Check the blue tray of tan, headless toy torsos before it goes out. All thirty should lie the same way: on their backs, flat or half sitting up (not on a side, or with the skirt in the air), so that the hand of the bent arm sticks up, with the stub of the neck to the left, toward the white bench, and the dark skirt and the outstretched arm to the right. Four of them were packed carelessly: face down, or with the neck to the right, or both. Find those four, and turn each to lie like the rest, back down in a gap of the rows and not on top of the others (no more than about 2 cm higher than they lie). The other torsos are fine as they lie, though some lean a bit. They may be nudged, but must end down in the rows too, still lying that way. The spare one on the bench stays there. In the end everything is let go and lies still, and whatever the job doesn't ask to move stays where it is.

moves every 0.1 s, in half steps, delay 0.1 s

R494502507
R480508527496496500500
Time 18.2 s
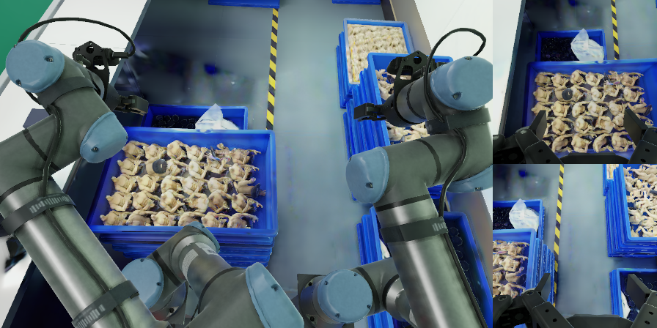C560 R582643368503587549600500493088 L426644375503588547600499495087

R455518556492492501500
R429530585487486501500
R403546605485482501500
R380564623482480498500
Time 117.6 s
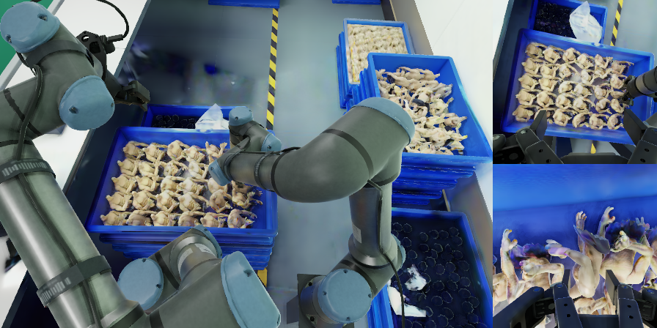C560 R497754378500597475486475404044 L429642372508595529598487513087

R500502500500500500460
R500502500500500500460
R502502499500500500460
R502502499500500500473
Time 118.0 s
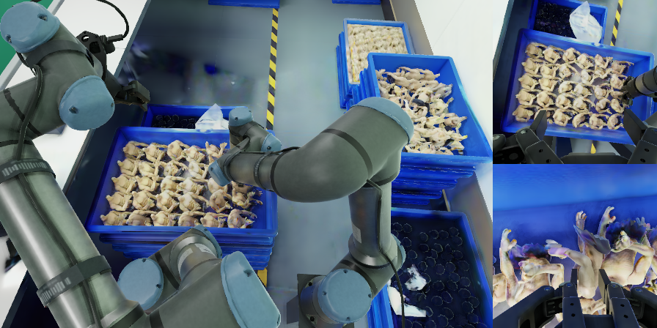C560 R497755378501597475486475404022 L429642372508595529598487513087

R500500500500500500483
R502500499500500500483
R502500499500500500483
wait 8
R506484504499496498490
R510468509501494497490
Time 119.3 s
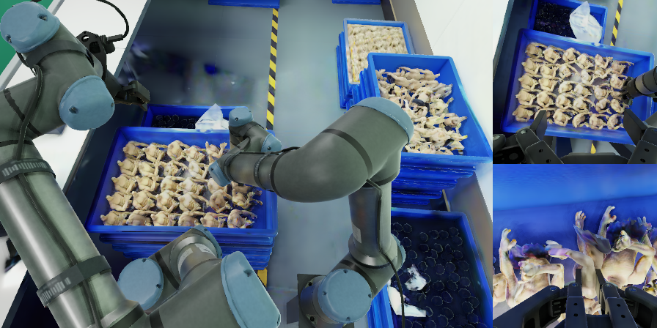C560 R497755378501597475486475404018 L429642372508595529598487513087

R509452514501494497490
R508448514501496497490
R504438511500496494490
R500430506498498490490
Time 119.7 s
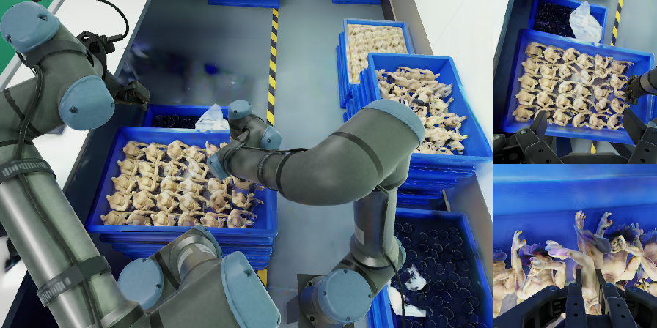C560 R498747380504597475489475404018 L429642372508595529598487513087

R495406504495498487490
R495386504494500485490
R495418504496500489490
R498466501
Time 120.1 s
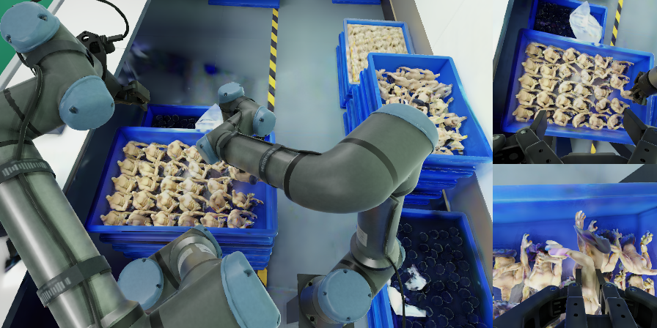C560 R498730381512595472488473404018 L429642372508595529598487513087

hold
hold
hold
R505488496502500516490
R511476489506498532490
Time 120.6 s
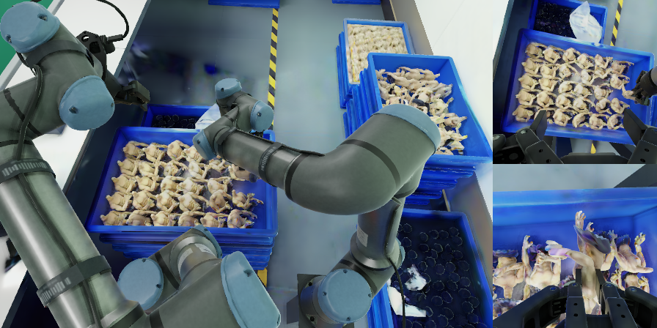C560 R498728381512595471488473405018 L429642372508595529598487513087

R518466487506498543490
R518466487506498543490
R518466487506500543490
R518466485507500542490
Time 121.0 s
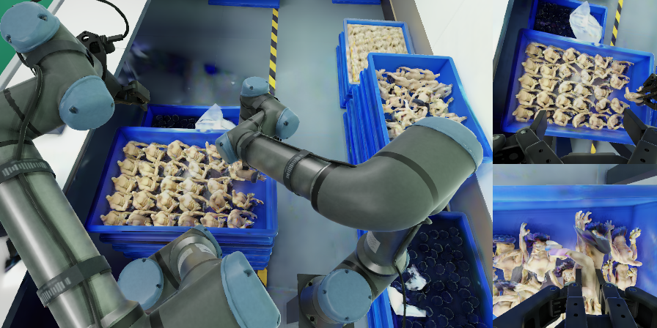C560 R501723378488596475495474404018 L429642372508595529598487513087

R518464485507500542490
R518464487506498543490
R518464487506498543490
R518466487505498541490
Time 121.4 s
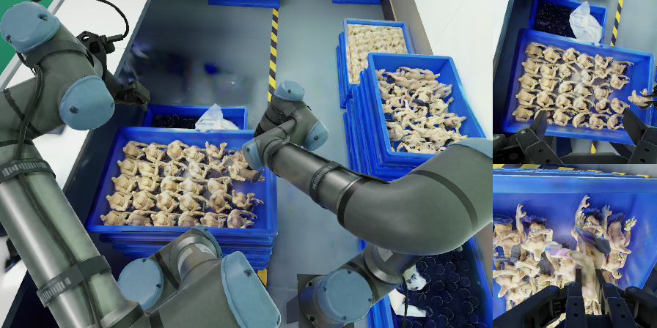C560 R504716376463590478503478403018 L429642372508595529598487513087

R512478491524462534490
R506490498543426529490
R500498500559402525490
R500500500559402525490
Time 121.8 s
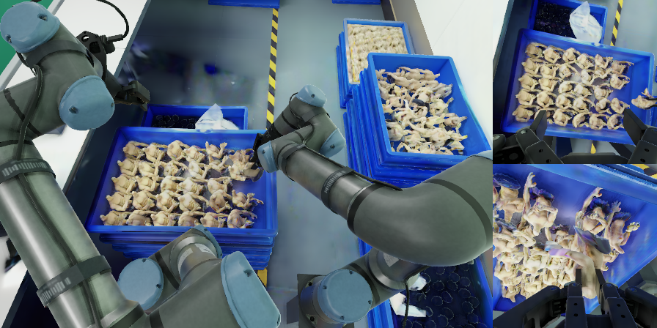C560 R506713374450584480535498406017 L429642372508595529598487513087

R500498500559402525490
R500500500558402523490
R500500500535440514490
R499500503515476505490
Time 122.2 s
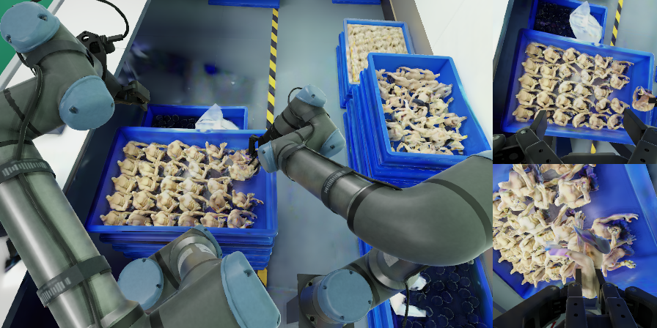C560 R506713374450584480579534449017 L429642372508595529598487513087

R499498503
hold
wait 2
L520530514495510493500
L582608546488538475500
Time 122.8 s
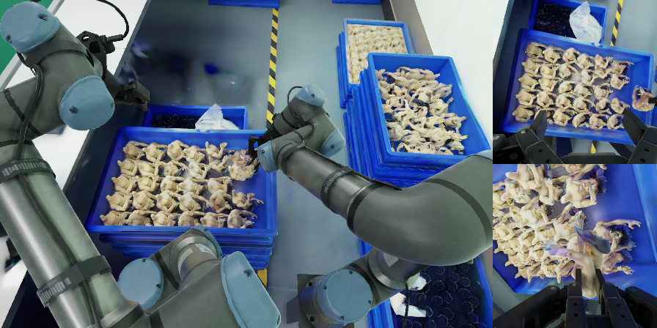C560 R506713374450584480581537454017 L429643372509595528598487512087

L670706564477572451500
L639662544483558461500
L677682510480562454500
L713696469477566445500
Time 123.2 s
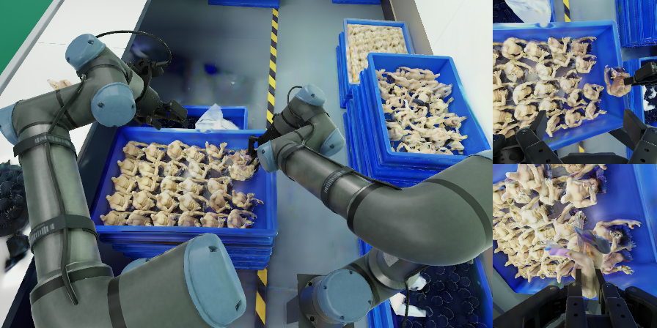C560 R506713374450584480581537454018 L453671381538592510592464482087

L686670466478556453500
L648622444482540464500
L600582449488526475500
L582568456490522478500
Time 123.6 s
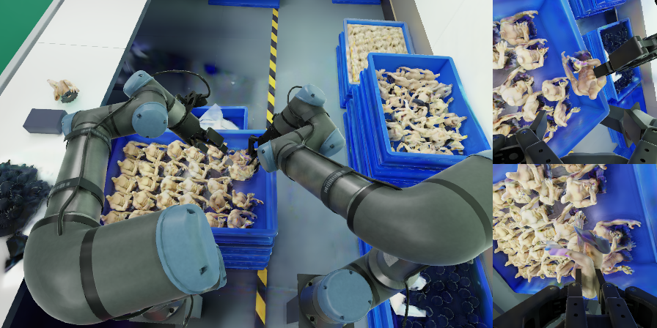C560 R506713374450584480581537454018 L484699374561577483568438462087

L519514488498506494500
hold
hold
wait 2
L506506498502502499460
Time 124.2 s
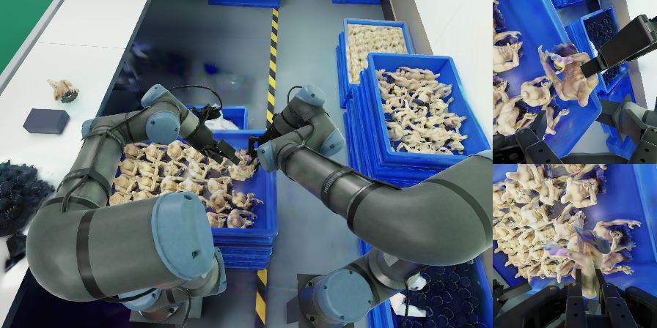C560 R506713374450584480581537454018 L490704370564573477562433459087

L511512496503504501460
L513516495504504500462
L513514495503504501477
L511512494503504501492
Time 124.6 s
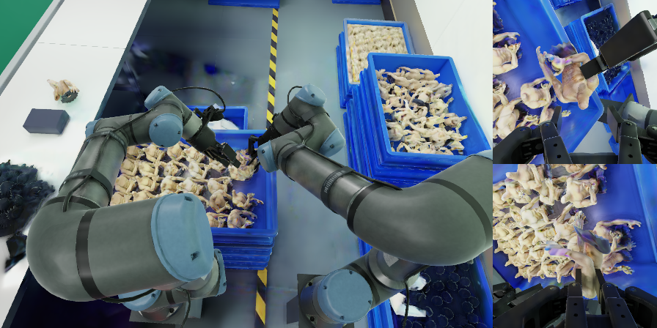C560 R506713374450584480581537454018 L492706370563574477561434457051

L511510496
L509512495503504501500
L507508497
L505508496
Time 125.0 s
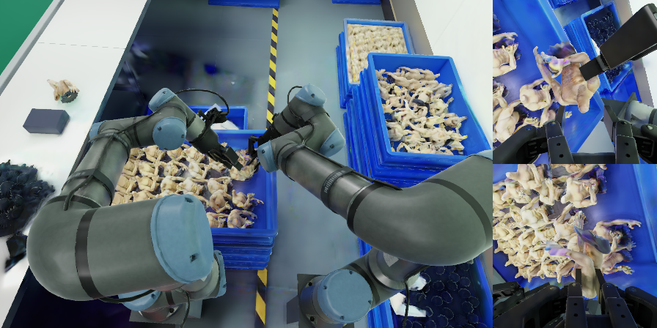C560 R506713374450584480581537454018 L494708369562575476561435455047

L506508498
L507508497
L507508497
L506506498
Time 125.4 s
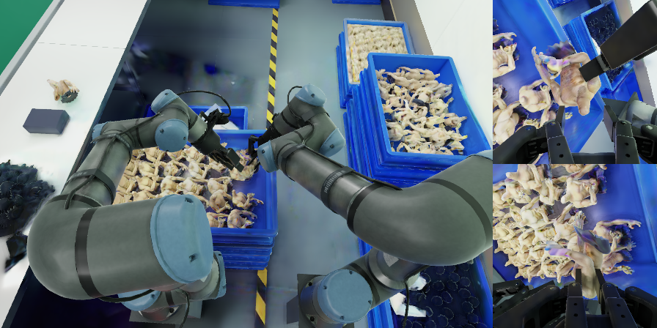C560 R506713374450584480581537454018 L495709369562575476561435454047

L506506498
L506506498
L505506496
L504506499
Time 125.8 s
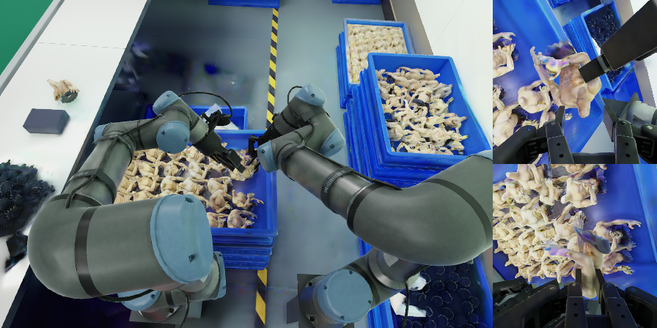C560 R506713374450584480581537454018 L496710368562575476561435454047

L504504499
L504504499
L506504498
L506506498
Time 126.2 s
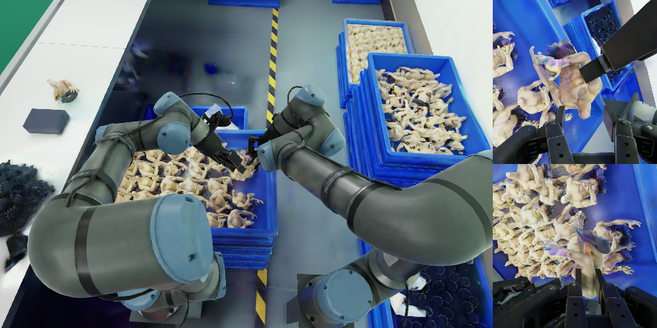C560 R506713374450584480581537454018 L496711368562575476561435454047

L506506498
L504506499
L504504499
L504504499
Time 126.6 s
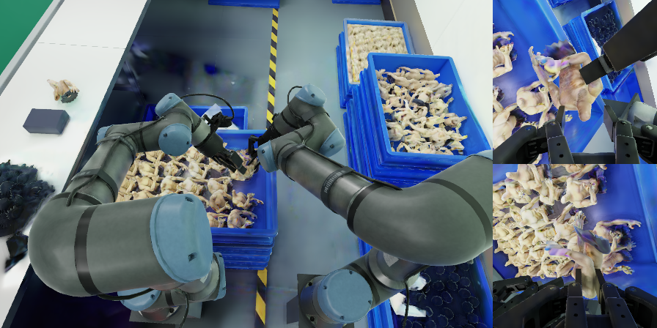C560 R506713374450584480581537454018 L497712368562575476561435454047

L503502497500500500460
L502502499500500500460
L502500499499500498460
L500500500500500500470
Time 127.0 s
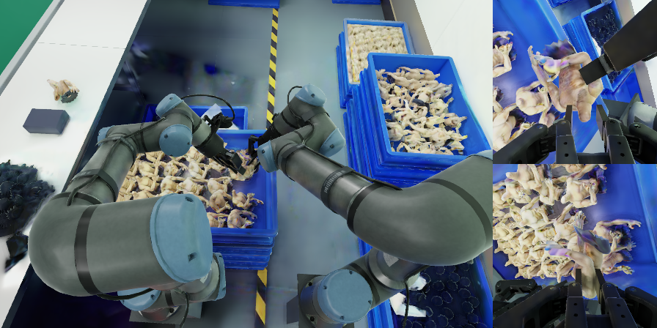C560 R506713374450584480581537454018 L497712368562575476561435454023

L500500500502500499485
L500500500500500500485
L500500500500500500485
hold
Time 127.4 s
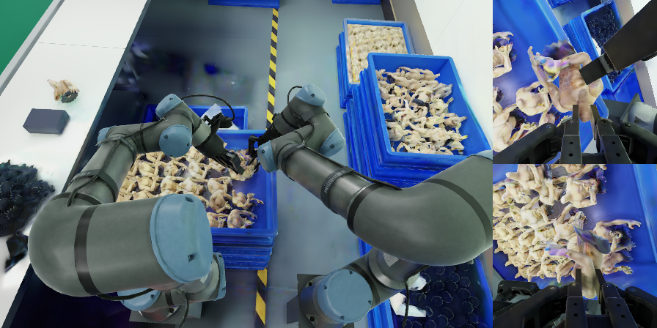C560 R506713374450584480581537454018 L497712368562575476561435454015

hold
hold
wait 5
R500500500500500500529
R500500500500500500529
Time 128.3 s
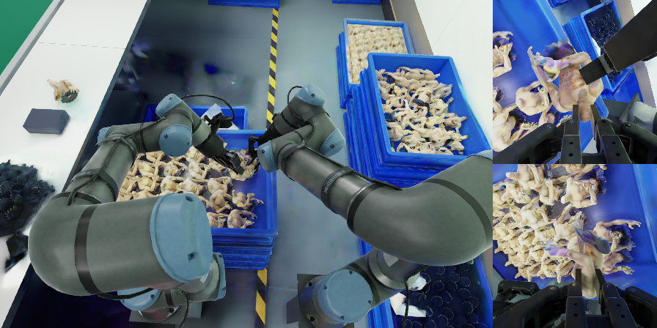C560 R506713374450584480581537454018 L497712368562575476561435454015

R500500500500500500529
R500500500500500500519
R500500500500500500507
hold
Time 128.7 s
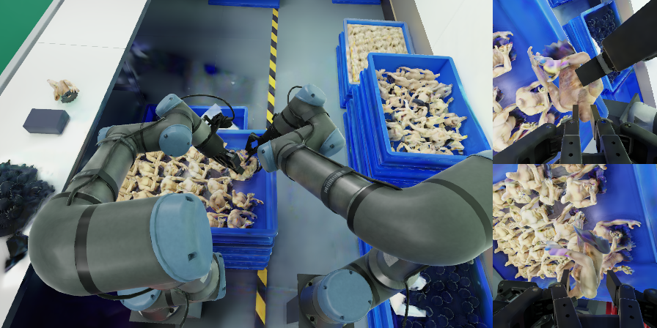C560 R506713374450584480581537454046 L497712368562575476561435454015

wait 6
R512478504
R527456509
R538438516500500500540
R538438516500500500540
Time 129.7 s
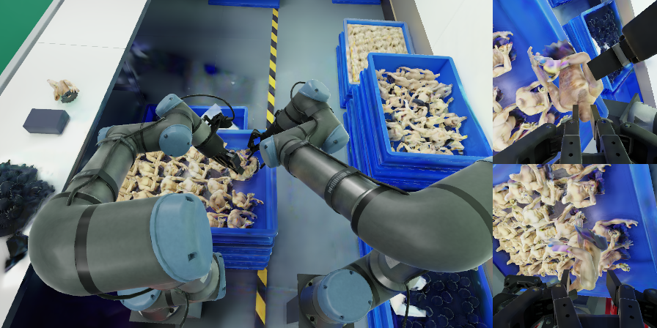C560 R509708375450584480581537454046 L497712368562575476561435454015

R546428519502500495540
R553420521505502492527
R560414524508502488515
R558414523508502488500
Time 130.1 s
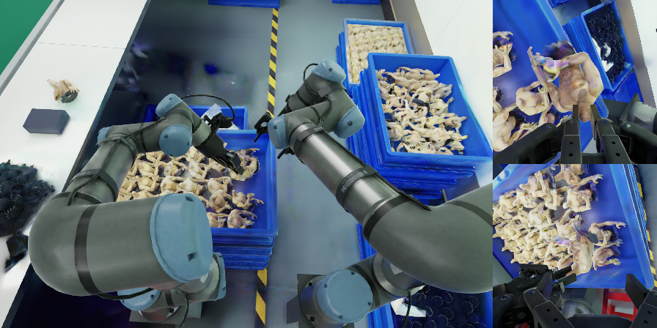C560 R517694379453586482582535455086 L497712368562575476561435454015

R559414525508500488500
R559414525507502489500
R540446515503502492500
R517478504
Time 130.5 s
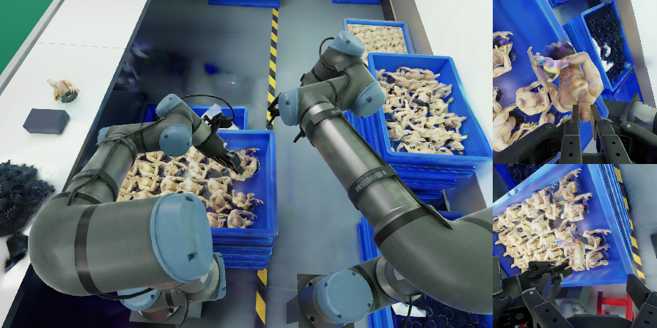C560 R528679383459590486584531456087 L497712368562575476561435454015

hold
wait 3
L499506498504504500490
L497520493514518508490
L495540487525540516490
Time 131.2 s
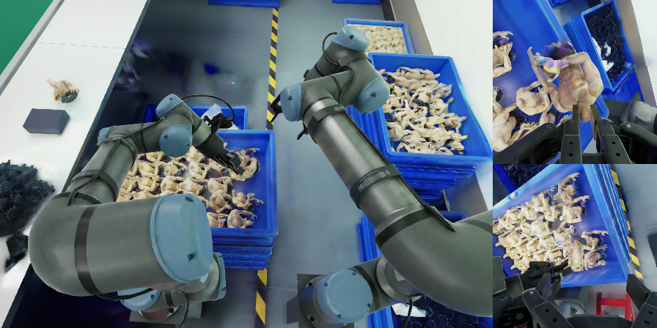C560 R529677383460591486584530455087 L497713367561576476560436452015

L491556486536562527490
L484566491544578532490
L480568503550590537490
L480560516552596540490
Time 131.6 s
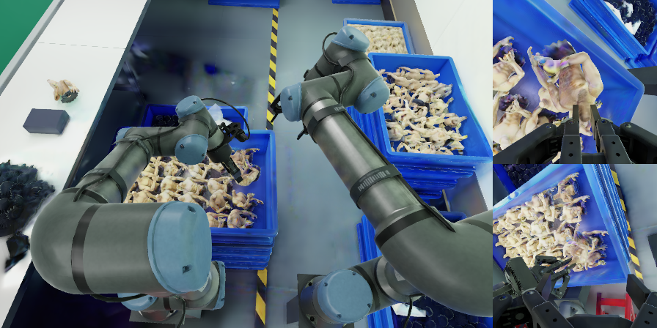C560 R529677383460591486584530455087 L495723365537590476542461418015

L483546530553600544490
L490526540552600547490
L498508546548596548490
L507492547543586546490
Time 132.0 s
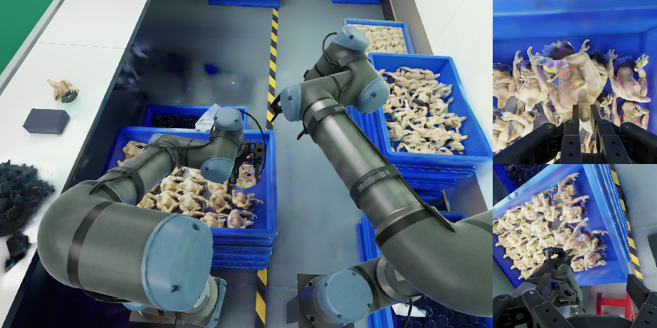C560 R529677383460591486584530455087 L492730371499600498487498401015

L514480542537574542490
L515472535532560535490
L516474526524546529490
L510482515515528518490
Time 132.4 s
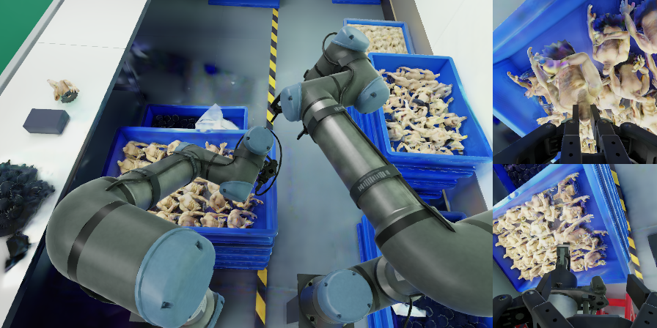C560 R529677383460591486584530455087 L494726379479594527444511418015

L507494506505512509490
hold
hold
hold
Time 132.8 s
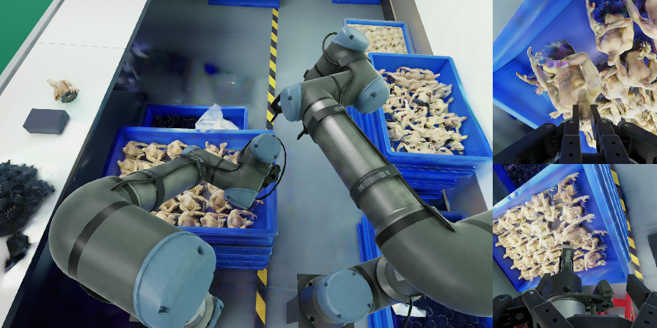C560 R529677383460591486584530455087 L496725380477592533436511424015

hold
L498508501
L498516501
L497522499499500498490
L499522498
L499524498499500496490
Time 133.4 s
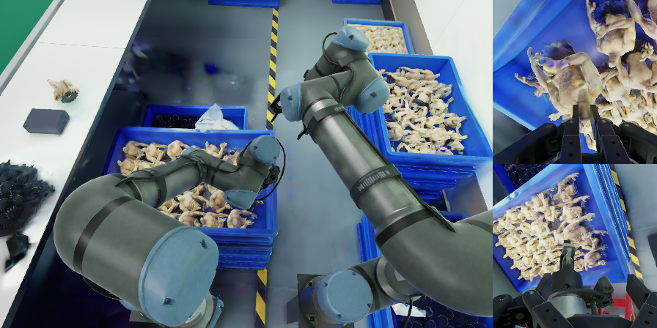C560 R529677383460591486584530455087 L495727380477592533436511424015

L499524498
L499524496
L499522496499500498490
L499522498
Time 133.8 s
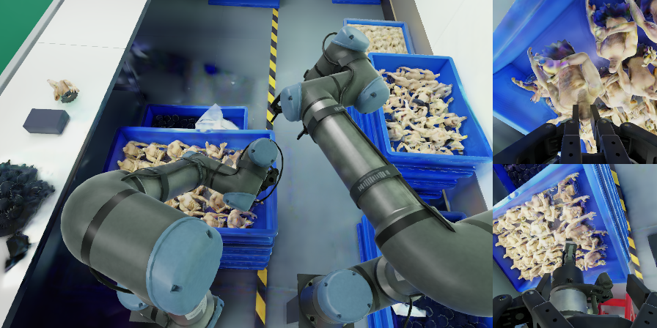C560 R529677383460591486584530455087 L495731380478592532436512424015

L499522498499500496490
L499524498
L499518496
L499518498
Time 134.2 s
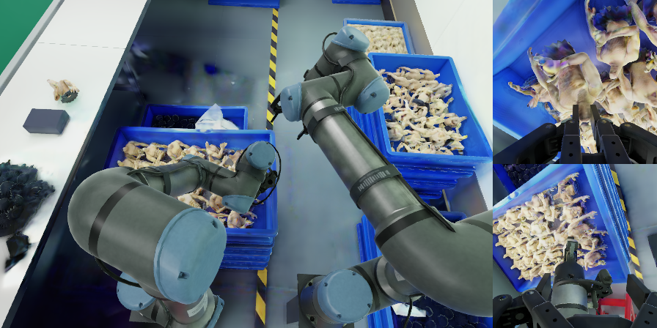C560 R529677383460591486584530455087 L495735379480593532437512424015

L499518498
L502524499501500502490
L501522497
L501522497
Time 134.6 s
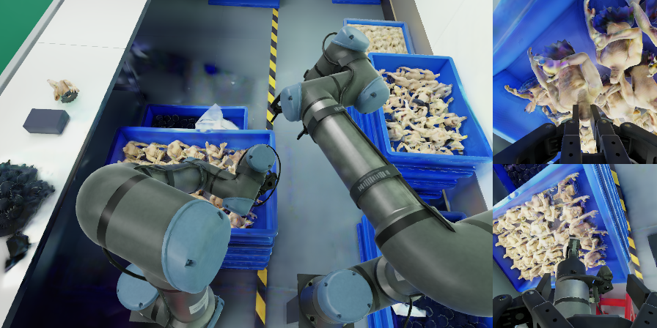C560 R529677383460591486584530455087 L495739379479592532437512424015

L499522498499500503490
L499522498
L501520497
L501518497498500501490
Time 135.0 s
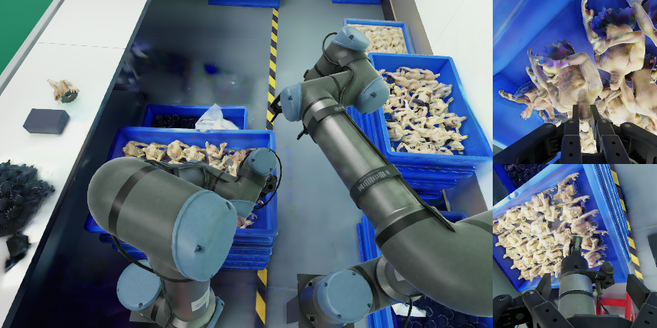C560 R529677383460591486584530455087 L495742379478592532436511424015

L500518496496500501490
L500516496495500504490
L501514497
L501512497496498501490
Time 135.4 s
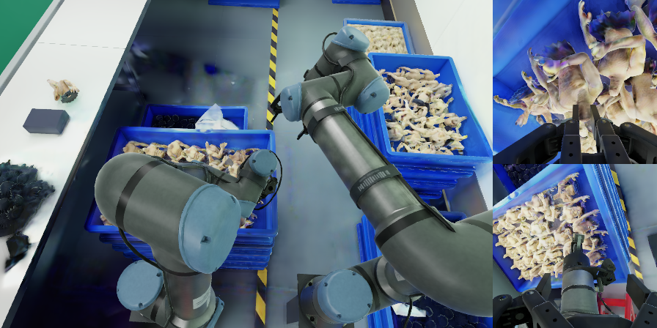C560 R529677383460591486584530455087 L495745378477593530436509423015

L499512498
L501510497496498501490
L501510497
L500508496494500502490
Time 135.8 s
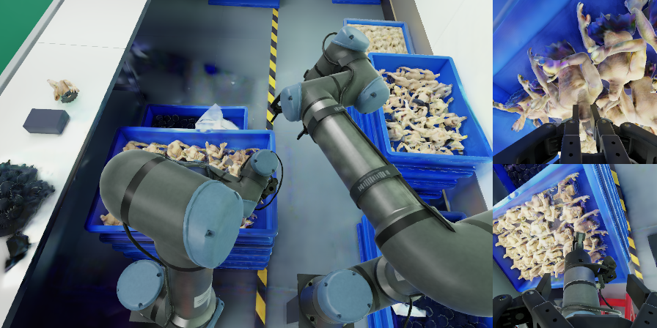C560 R529677383460591486584530455087 L496747378476593528437507423015

L499508496
L500508496494498500490
L499506498
L501506497
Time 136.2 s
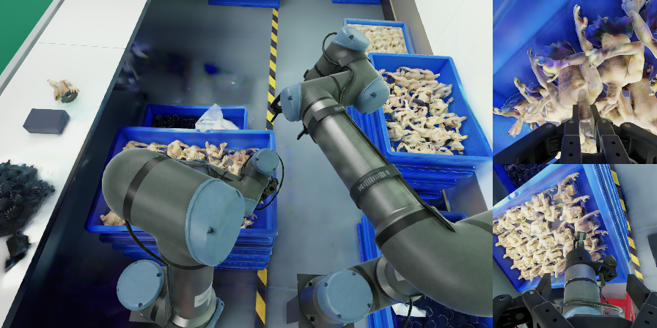C560 R529677383460591486584530455087 L496749377475593525437504422015

L499506498496500501490
L501506497
L501506497496498500490
L501506497
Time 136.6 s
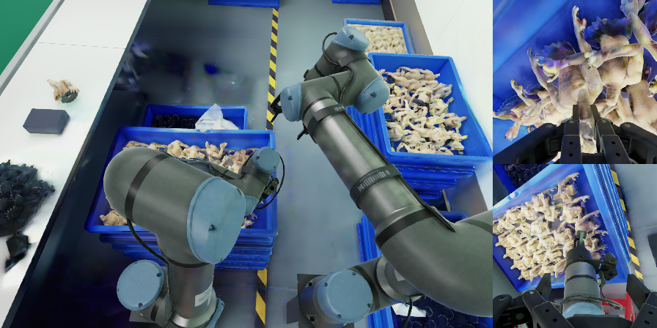C560 R529677383460591486584530455087 L496750377474594523438502422015

L500506496496498500490
L499506496
L501506497496500501490
L499506498496500501490
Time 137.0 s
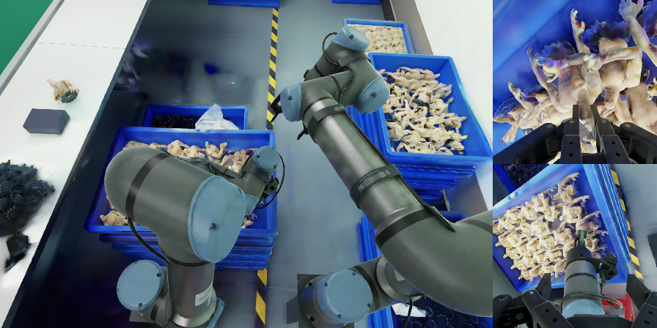C560 R529677383460591486584530455087 L496750376474594521438501421015

L501504497
hold
hold
hold
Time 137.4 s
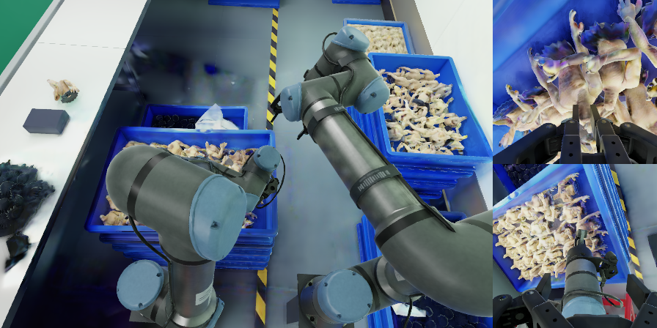C560 R529677383460591486584530455087 L496751376474594520438499421015

L500500500500500500520
L500500500500500500520
L500500500500500500520
L500500500500500500510
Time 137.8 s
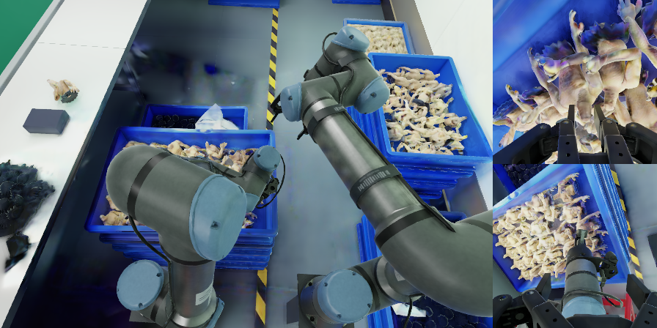C560 R529677383460591486584530455087 L496751376474594520438499421029

hold
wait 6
L507476495
L514452491
L515420490500500500540
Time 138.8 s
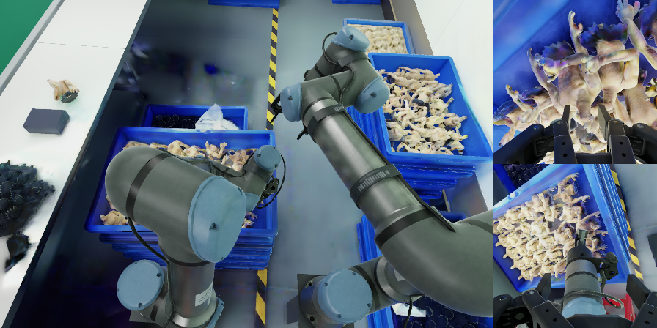C560 R529677383460591486584530455087 L496749376473594519438499421035

L512412493500500500540
L507400495502500499540
L506396498502500499539
L504392499502500499527
